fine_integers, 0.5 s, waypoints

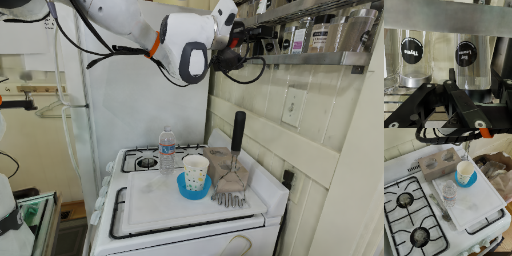R 776 -54 587, 99 -9 5, 10 99 -9, 43. Camera 259 -536 493, 45 83 -32, 89 -46 6
77595,-5371,58703,14,15216,-1504,4321

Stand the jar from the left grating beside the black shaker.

78606,-5405,58929,399,19588,-755,389
